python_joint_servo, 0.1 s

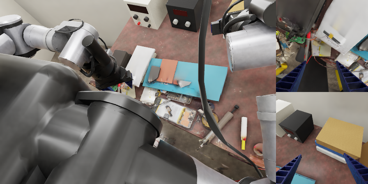R joints 0 -49 -13 -126 -51 60 -86, 448 -322 224, 79 21 -57, 27 -96 2, 103. L joints -62 39 -73 -121 61 88 -32, 220 56 67, 1 0 -100, 47 -88 1, 74. Camera 16 -334 705, 28 43 -86, 32 -88 -34
right.servo_j([-0.001, -0.853, -0.229, -2.200, -0.894, 1.046, -1.499])
right.gripper.move(0.103)
left.servo_j([-1.084, 0.689, -1.277, -2.112, 1.060, 1.544, -0.562])
left.gripper.move(0.074)

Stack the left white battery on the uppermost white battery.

left.servo_j([-1.071, 0.677, -1.295, -2.080, 1.044, 1.523, -0.539])
left.gripper.move(0.073)
